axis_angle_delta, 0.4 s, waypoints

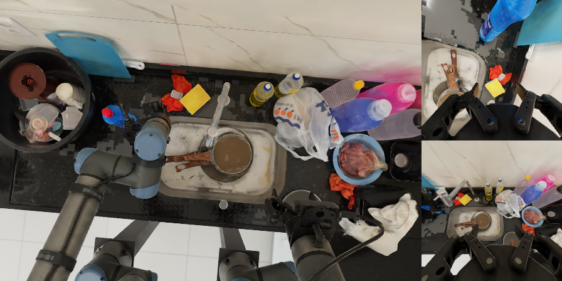R 375 -314 621, 51 -1 -86, 0 -100 1, 87. L 571 74 365, 35 9 -93, 90 25 36, 88. Camera 456 -100 1331, 5 0 -100, 8 -100 0

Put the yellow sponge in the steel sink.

left position: 8.4 -8.8 -13.2; rotation: -0.36 0.01 0.93 30.3
